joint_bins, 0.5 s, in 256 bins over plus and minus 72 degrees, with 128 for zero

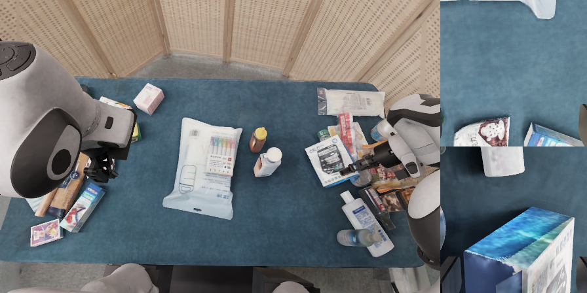R joints -15 25 -16 -119 27 112 62, 428 -427 69, -22 50 -84, -34 76 55, 72. L joints 0 -41 -1 -153 0 112 44, 330 247 310, 0 1 -100, -100 -1 0, 85. Camera 172 -7 843, 36 3 -93, 10 -99 1

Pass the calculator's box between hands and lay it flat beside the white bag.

128 128 128 128 128 128 128 216 128 128 128 128 128 128 128 255
